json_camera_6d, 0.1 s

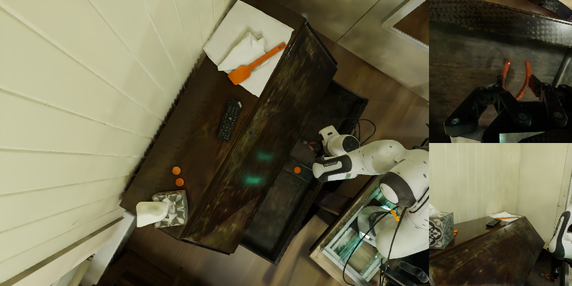R 498 22 1740, -8 4 100, -33 94 -6, 50. Camera 1672, 0 -5 -100
{"arm": {"position": [0.498, 0.022, 1.740], "rotation": [0.942, 0.330, 0.064, -0.326, 0.943, -0.062], "gripper": 0.050}}

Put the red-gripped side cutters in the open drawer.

{"arm": {"position": [0.493, 0.012, 1.767], "rotation": [0.946, 0.312, 0.085, -0.309, 0.950, -0.047], "gripper": 0.009}}
